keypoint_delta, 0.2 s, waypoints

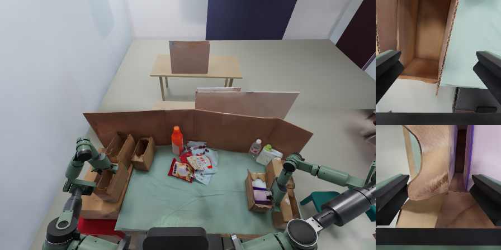R 484 1087 331, -2 97 -24, 9 24 97, 68. L -491 984 486, 0 100 1, 100 -1 4, 75. Camera 1254, 0 75 67, 100 1 0

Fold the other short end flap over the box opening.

R501497512501499496500501504 L502500499
